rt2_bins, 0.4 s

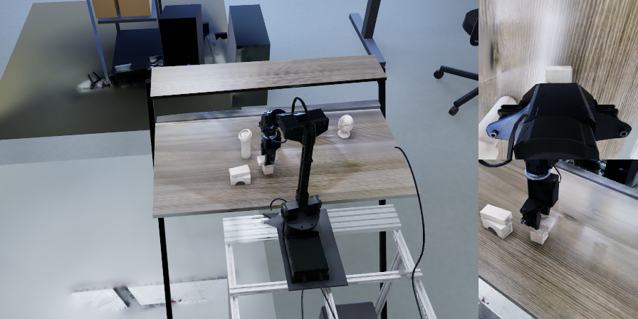R 250 49 59, 1 0 -100, -99 -14 -1, 28. Camera -757 253 1090, 70 -8 -71, -12 -99 0

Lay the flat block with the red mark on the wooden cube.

0 127 128 121 128 128 128 172
